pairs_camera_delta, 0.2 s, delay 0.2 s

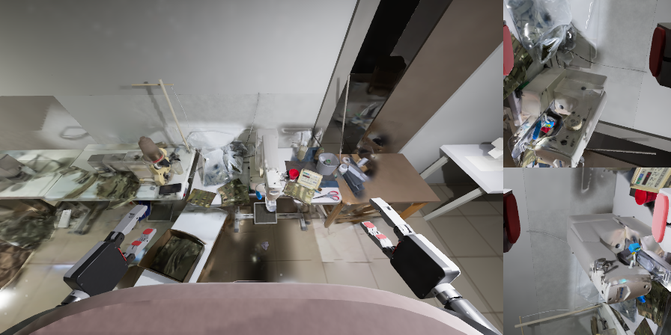R 464 178 664, -9 -50 86, 3 86 51, 106. L -420 209 680, 13 -49 86, 4 -87 -50, 106. Base. Camera 1142, 0 -64 -77

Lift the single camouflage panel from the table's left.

R: position x=+0 y=+0 z=+0 | L: position x=+0 y=+0 z=+0 rotation rx=-0.1 ry=+0.0 rz=-0.1 | base forward=+20 left=+2 turn_left=+0.0
